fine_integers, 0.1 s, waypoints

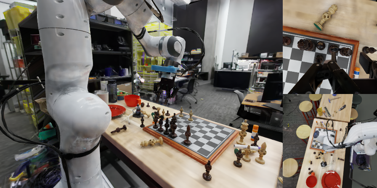R 438 62 176, -38 -1 -93, -17 98 6, 45. Camera -97 -389 391, 64 73 -24, 75 -66 0
43756,6238,17589,2529,-27450,-395,4510

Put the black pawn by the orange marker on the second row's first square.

42152,9801,16454,2917,-28569,-376,4523
